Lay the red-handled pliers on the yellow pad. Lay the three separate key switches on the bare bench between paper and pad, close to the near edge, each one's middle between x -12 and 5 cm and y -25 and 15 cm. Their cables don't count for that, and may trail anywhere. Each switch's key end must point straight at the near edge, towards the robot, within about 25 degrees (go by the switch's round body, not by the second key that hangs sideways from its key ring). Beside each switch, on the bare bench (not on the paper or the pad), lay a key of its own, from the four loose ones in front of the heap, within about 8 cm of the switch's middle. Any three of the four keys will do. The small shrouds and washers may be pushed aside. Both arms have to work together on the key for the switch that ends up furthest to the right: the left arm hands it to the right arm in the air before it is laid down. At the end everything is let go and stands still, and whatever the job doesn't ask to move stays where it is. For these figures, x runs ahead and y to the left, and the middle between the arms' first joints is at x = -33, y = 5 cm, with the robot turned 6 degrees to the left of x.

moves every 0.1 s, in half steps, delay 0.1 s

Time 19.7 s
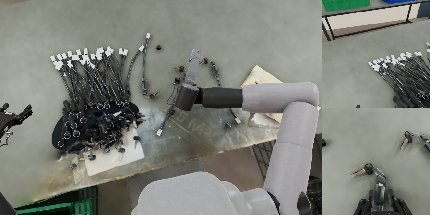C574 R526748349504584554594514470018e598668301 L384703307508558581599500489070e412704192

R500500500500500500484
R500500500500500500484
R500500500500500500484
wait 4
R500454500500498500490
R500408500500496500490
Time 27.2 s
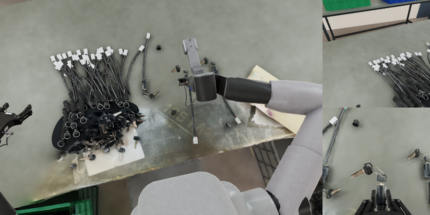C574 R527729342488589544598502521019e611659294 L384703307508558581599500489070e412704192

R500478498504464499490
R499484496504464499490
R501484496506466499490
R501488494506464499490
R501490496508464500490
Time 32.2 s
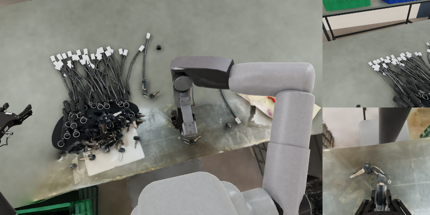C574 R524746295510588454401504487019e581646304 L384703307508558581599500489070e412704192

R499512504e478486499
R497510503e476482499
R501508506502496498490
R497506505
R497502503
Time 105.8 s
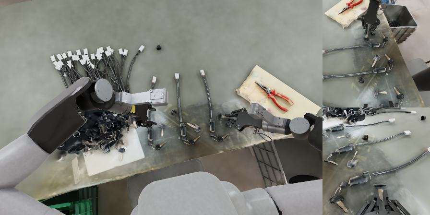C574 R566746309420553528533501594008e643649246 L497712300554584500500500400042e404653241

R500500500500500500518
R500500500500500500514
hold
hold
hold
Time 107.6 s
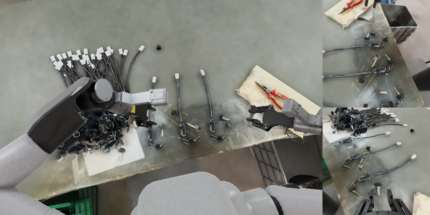C574 R580719304420553528533501594025e638629228 L497712300554584500500500400042e404653241

hold
hold
hold
hold
hold
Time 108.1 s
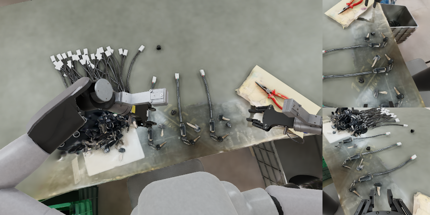C574 R580719304420553528533501594025e638629228 L497712300554584500500500400042e404653241

hold
hold
hold
hold
hold
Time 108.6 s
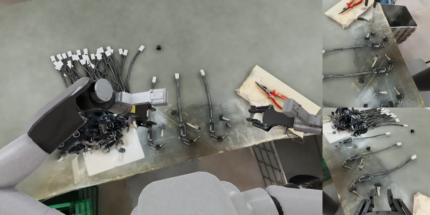C574 R580719304420553528533501594025e638629228 L497712300554584500500500400042e404653241

done
